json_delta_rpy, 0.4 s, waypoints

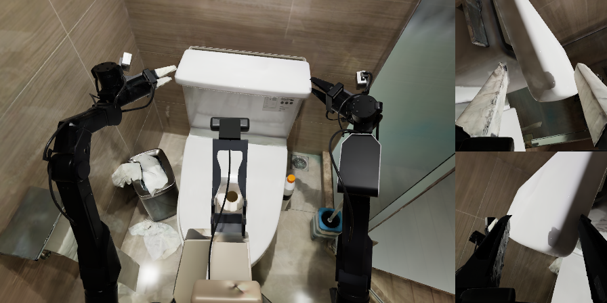R 474 -246 293, 74 67 -6, 25 -35 -90, 59. L 522 188 284, 65 -76 -7, -34 -36 87, 59. Camera -140 6 864, 55 0 -83, 2 -100 1

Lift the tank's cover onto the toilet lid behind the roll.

{"right": {"position": {"x": 15.1, "y": -11.6, "z": -14.9}, "rotation": {"roll": 2.4, "pitch": 22.8, "yaw": 1.7}, "grip": 0.61}, "left": {"position": {"x": 5.2, "y": 1.9, "z": 3.8}, "rotation": {"roll": -4.6, "pitch": 19.5, "yaw": 2.1}, "grip": 0.61}}
